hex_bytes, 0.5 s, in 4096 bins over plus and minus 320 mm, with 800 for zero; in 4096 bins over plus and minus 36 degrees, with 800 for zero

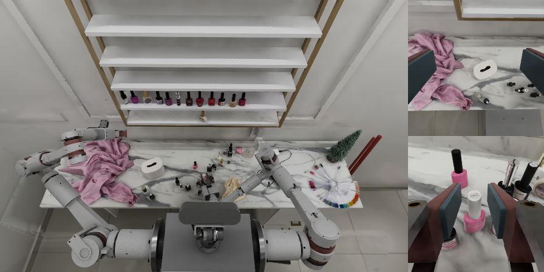R 11 1271 551, -22 49 84, 97 0 26, 27. L -370 800 540, 3 82 57, 100 -3 0, 78. Camera 1359, 1 83 55, 100 -1 0

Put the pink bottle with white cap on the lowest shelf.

7CF7FB85680D802800FFF800800800800800800003
